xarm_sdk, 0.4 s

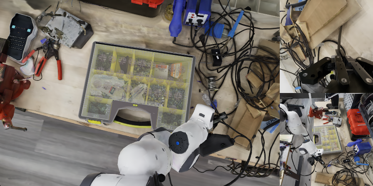R 584 -189 54, 46 -50 -73, -44 59 -68, 6. Camera 359 89 1247, 20 5 -98, 23 -97 0
arm.set_servo_cartesian([583.5, -189.0, 53.6, -137.4, 3.0, -140.6])
arm.set_gripper_position(54)

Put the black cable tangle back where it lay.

arm.set_servo_cartesian([598.0, -188.0, 50.2, -137.0, 3.7, -140.8])
arm.set_gripper_position(0)
